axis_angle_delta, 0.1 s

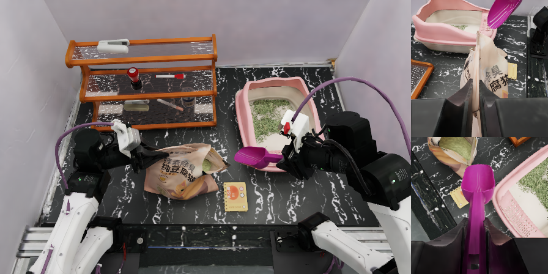R 135 -174 314, 45 65 -61, 85 -53 6, 20. L 191 131 251, 27 -96 -6, -96 -27 -2, 6. Camera -166 10 934, 51 1 -86, 0 -100 -1

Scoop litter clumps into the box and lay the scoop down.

right position: -0.3 -0.2 -0.4; rotation: -0.54 0.84 0.00 1.7; gripper: 0.0
left position: -0.7 -0.9 6.4; rotation: 0.51 -0.83 -0.22 14.1; gripper: 0.0
